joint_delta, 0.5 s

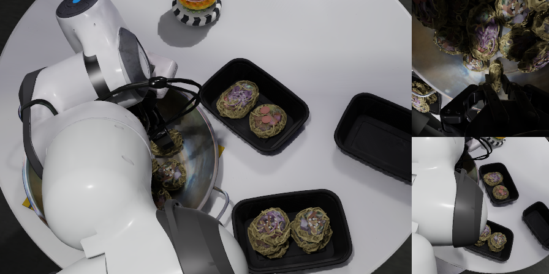R joints -2 55 -20 -75 2 115 83, 646 -239 67, -27 -18 -94, 96 -17 -24, 28. Camera 141 -13 1105, 40 -25 -88, -53 -85 0

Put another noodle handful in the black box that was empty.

R439292519294538586326472
